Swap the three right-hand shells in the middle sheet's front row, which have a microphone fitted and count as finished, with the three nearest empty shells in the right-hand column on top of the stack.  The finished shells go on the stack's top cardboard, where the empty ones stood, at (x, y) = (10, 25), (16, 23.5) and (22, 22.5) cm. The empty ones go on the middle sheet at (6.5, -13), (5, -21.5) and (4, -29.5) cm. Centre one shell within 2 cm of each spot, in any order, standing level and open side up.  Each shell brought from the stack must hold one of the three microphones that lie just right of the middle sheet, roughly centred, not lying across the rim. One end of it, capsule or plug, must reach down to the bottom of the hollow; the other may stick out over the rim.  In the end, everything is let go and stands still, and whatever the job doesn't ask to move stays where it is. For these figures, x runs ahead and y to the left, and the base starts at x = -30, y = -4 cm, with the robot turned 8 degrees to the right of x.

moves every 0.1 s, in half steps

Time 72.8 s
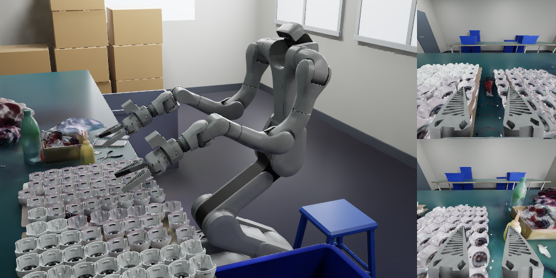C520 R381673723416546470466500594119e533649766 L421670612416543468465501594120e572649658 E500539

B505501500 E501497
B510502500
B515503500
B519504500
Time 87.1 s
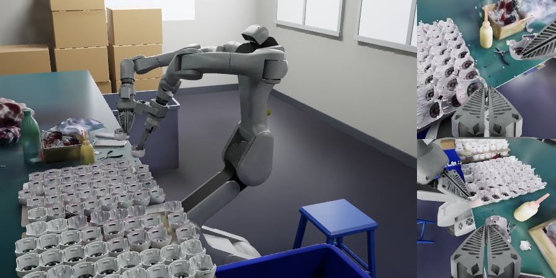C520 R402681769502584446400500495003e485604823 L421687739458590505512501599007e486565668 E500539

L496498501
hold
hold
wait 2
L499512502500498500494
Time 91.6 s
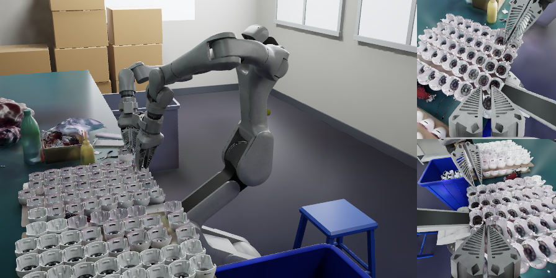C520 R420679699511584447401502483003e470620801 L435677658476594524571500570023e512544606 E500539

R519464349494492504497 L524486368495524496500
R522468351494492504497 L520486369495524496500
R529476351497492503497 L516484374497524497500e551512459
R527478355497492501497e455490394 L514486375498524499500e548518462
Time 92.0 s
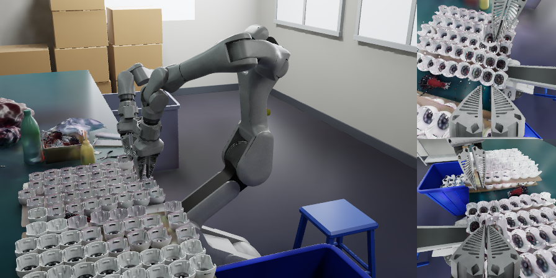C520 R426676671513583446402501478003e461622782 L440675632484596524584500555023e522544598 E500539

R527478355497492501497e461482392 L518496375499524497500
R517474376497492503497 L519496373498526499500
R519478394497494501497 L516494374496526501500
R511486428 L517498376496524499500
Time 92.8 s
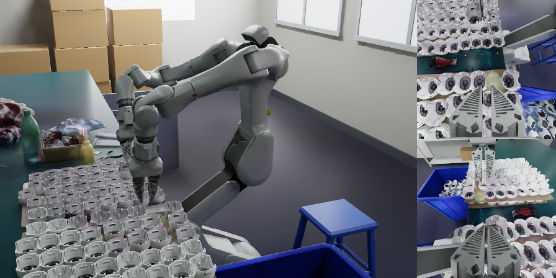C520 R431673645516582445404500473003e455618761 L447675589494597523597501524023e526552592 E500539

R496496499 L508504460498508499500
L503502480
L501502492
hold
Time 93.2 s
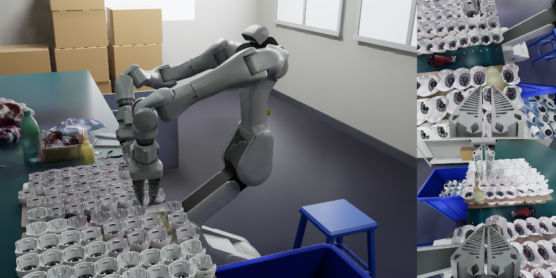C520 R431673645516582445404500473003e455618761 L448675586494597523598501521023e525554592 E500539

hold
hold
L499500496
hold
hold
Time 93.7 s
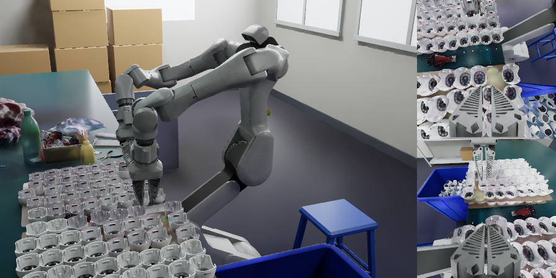C520 R431673645516582445404500472003e455618761 L448676585495597523598501521023e525554592 E500539

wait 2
L498504512
L494508523
L490516539
L488520551
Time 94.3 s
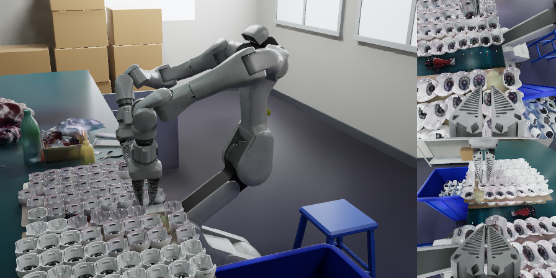C520 R431673645516582445404500472003e455618761 L447678591495597523598501520023e524554593 E500539

L491516543
L494512528
L497524514e482502508
L500540506e478510509
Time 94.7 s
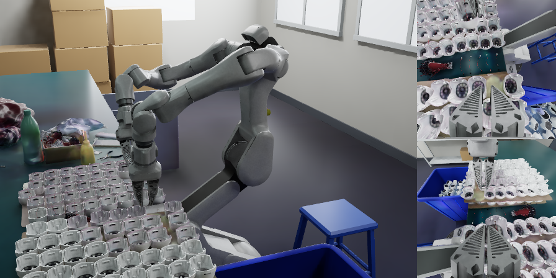C520 R431673645516582445404500472003e455618761 L446682595495597523598500521023e522554594 E500539

L497542501
L499546502
L501540503
L501532503
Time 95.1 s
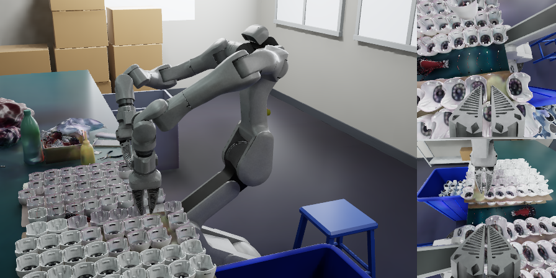C520 R431673645516582445404500472003e455618761 L446689595495597522598500521023e519557595 E500539

L499516502
L499506502
hold
hold
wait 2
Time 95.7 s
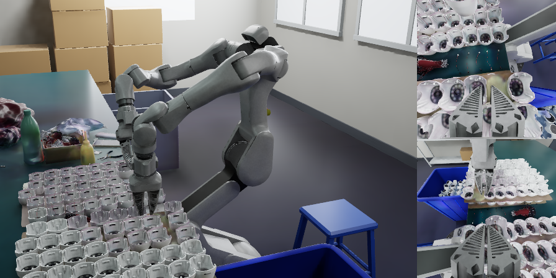C520 R431673645516582445404500472003e455618761 L446691595495597522598500521023e518558595 E500539

hold
hold
hold
hold
L500500500501498498477
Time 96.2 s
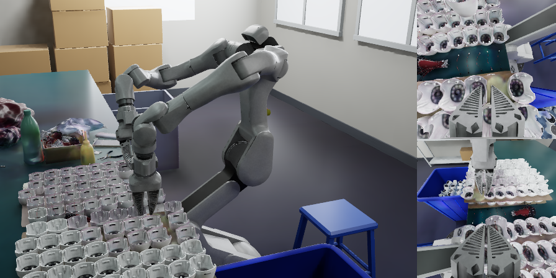C520 R431673645516582445404500472003e455618761 L446691596495597523598500521015e518558595 E500539

L500500500501498498477
L501500498500500500495
hold
hold
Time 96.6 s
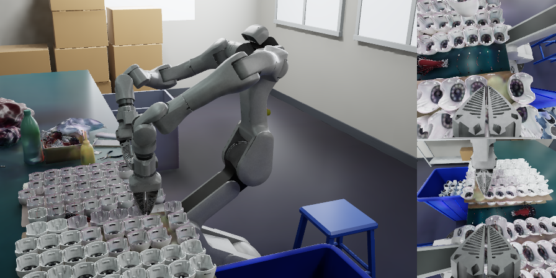C520 R431673645516582445404500472003e455618761 L446691595495597523598500522003e519558595 E500539

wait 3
L500486500
L500470500
L500446500
L501430496
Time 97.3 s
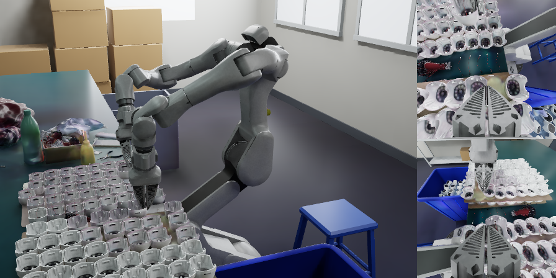C520 R431673645516582445404500472003e455618760 L446683596495597523598500521003e521554594 E500539

R505502487 L507416481500490500498
R508502473 L512410468500482500498
R521502442 L521442444500468500498
R528502419500502500497 L530476424500458500498
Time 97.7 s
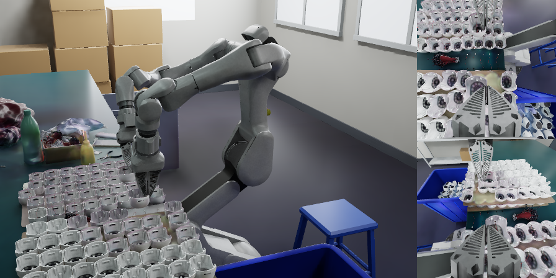C520 R433673637516582445404500473003e456618754 L449671588492597521594500535003e530548592 E500539

R537502392 L541496411502450501498
R544502378 L540496408501448503498
R548500375500500500497 L540498408501448503498
R544500378 L538498414502450501498
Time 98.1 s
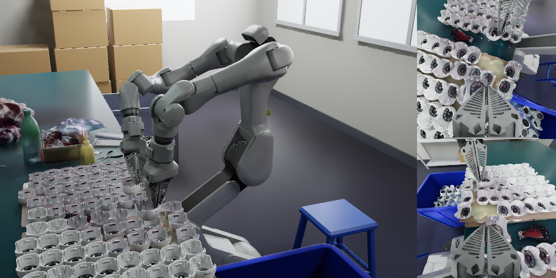C520 R440675614515582445403501474003e461616734 L458671569485597518576500565003e541549588 E500539

R540500395500502500497 L534500425500458500498
R535498410 L526500433500464500498
R524498439 L519498454502474501498
R517498459 L514500467500482500498
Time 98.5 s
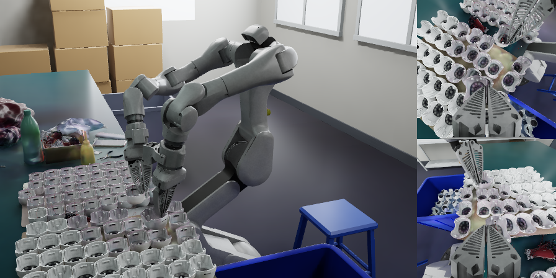C520 R446675599515582445403501475003e468612719 L463671558482597514561500579003e545550587 E500539

R508498479 L508500484500490500498
R503498492 L502500494
hold
hold
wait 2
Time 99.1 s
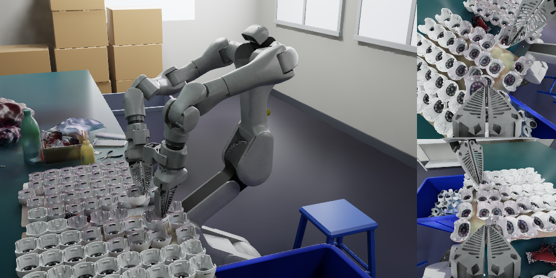C520 R446675598515582445403501475003e469611717 L463670557481597514559500581003e546550587 E500539

hold
hold
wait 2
R505506487
R509512476
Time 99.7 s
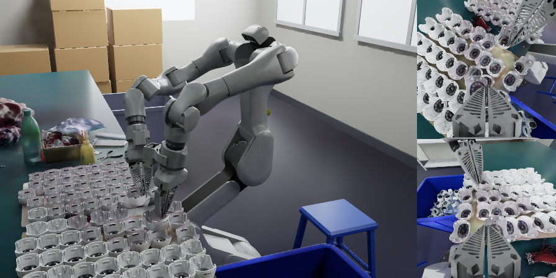C520 R447676596515582445403501475003e470611716 L463671557481597514559500581003e546550587 E500539

R509530476
R508546479
R506552489
R507552498
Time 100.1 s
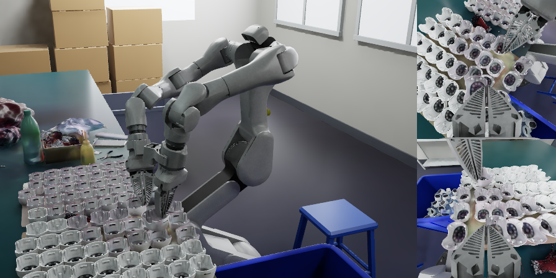C520 R447683593514582445403500475003e474611712 L463671557481597514559500581003e546550587 E500539

R504546501
R504544501
R504532501
R504524501
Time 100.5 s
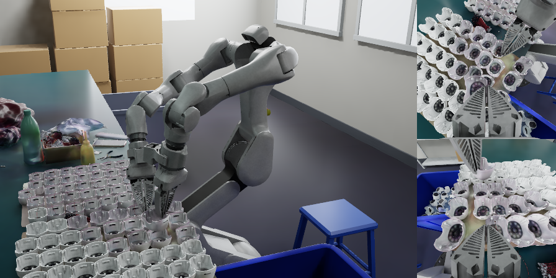C520 R448690593514582445403500475003e477613712 L463671557481597514559500581003e546550587 E500539

R502514501
R502508501
R503506503
R503504503
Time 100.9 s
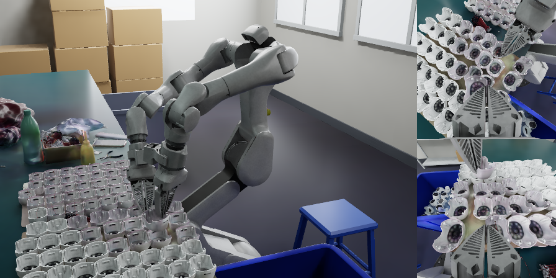C520 R448690592514582445403500475003e477614712 L463671557481597514559500581003e546550587 E500539

R501506503
R499506504
R501504503
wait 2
R501502503502500501521
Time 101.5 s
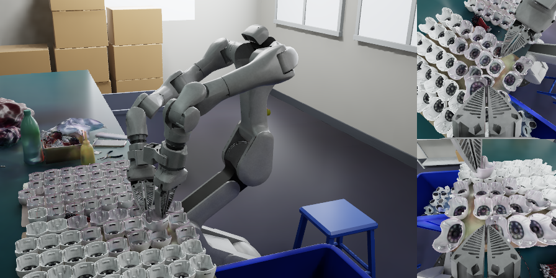C520 R448691592514582445403500475003e477614712 L463671557481597514559500581003e546550587 E500539

R499502502502500501521
R500500500500500500516
R499496496
R499496497
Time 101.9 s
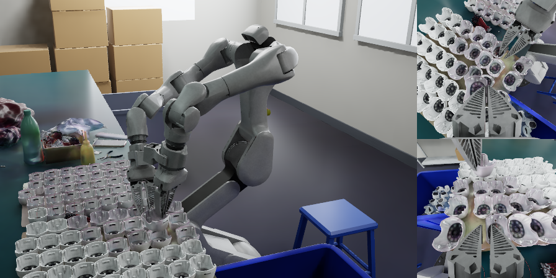C520 R448692593514583445403500475022e477614712 L463671557481597514559500581003e546550587 E500539

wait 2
R500482500
R500468500
R497438501
R497414503
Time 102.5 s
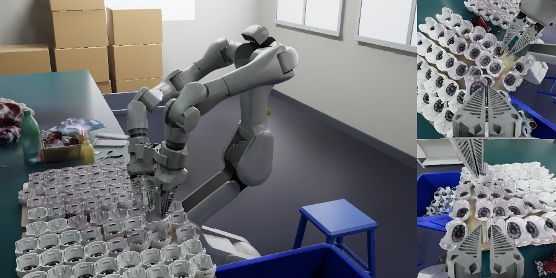C520 R448683593514583445403500475022e474613714 L463671557481597514559500581003e546550587 E500539

R493418538 L497502514500504500498
R488434574 L496502528
R479474616 L490502562500512500498e502482505
R481504635 L484502586500516500498e502480507
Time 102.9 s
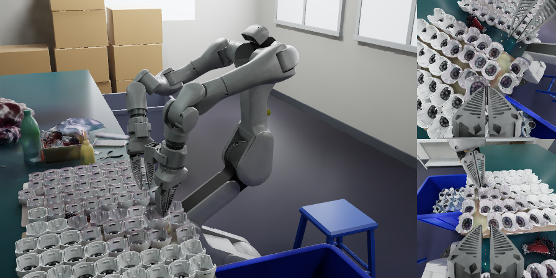C520 R446671608514582445403499474022e464615728 L463672565482597515562500578003e546549587 E500539

R478520647 L470494611499520502498
R480522648 L473498626501522503498
R479522650 L475500633502524501498
R481524651503500499500e488512645 L475502633500524500498
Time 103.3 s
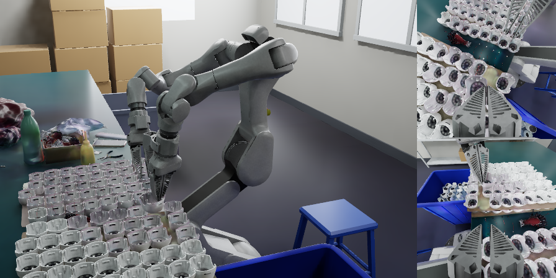C520 R442673633514582445403499474022e458622751 L458672586483597517571500570003e545546588 E500539

R482524649e498502646 L477506632498524499498
R476522647 L481508634501524498498
R478522647 L484508632501524498498e453498513
R484524650 L484510632499524497498e448502515
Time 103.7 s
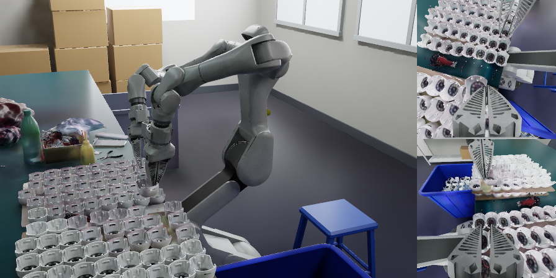C520 R438676665514582445403499474022e461621782 L451671615485597519583501556003e535543592 E500539

R484524650 L490518633499524497498
R486526650 L490518633501524498498
R486526650503498499500 L487514629501524498498
R488526649 L486514625499524497498
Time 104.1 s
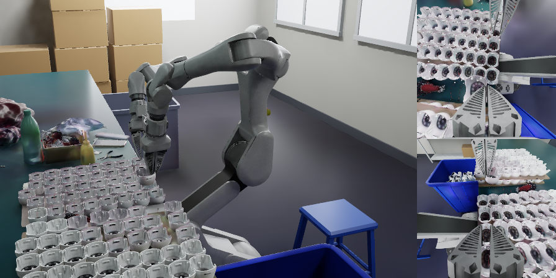C520 R434680693514582445404498473022e471614806 L447673641489597521590501543003e523543598 E500539

R487524646 L491512607499520497498
R485524646 L491512588501516498498e449514530
R489520624 L492508557500512500498e466516517
R490516603e543464541 L497510537499508497498
